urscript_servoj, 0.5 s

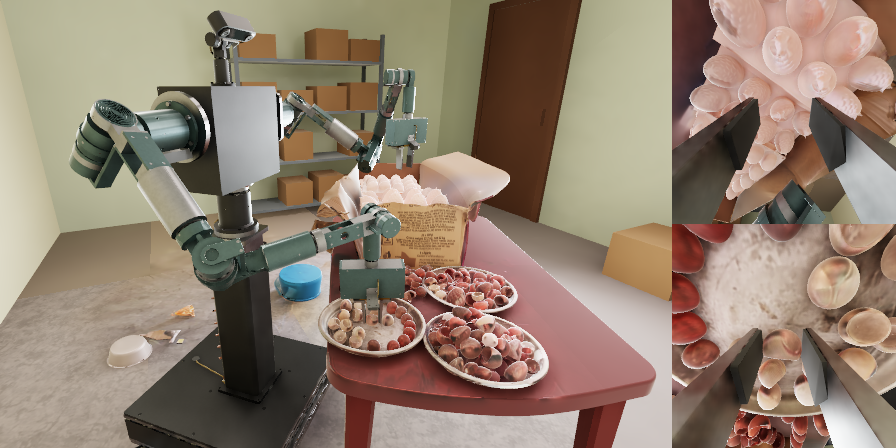R joints -43 78 39 -75 46 95 117, 481 -141 39, 1 11 -99, -95 -30 -4, 30. L joints -141 -72 121 -111 -58 138 -23, 450 374 327, 0 0 -100, -58 -82 0, 40. Camera 672 -925 578, -32 88 -34, 94 34 0
servoj([-0.7555, 1.3611, 0.6835, -1.3122, 0.7948, 1.6577, 2.0364]) # right
rq_move(158) # right
servoj([-2.4692, -1.2525, 2.1042, -1.9346, -1.0196, 2.4145, -0.3954]) # left
rq_move(127) # left

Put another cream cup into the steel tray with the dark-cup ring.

servoj([-0.7655, 1.3638, 0.6915, -1.3122, 0.7869, 1.6575, 2.0329]) # right
rq_move(118) # right
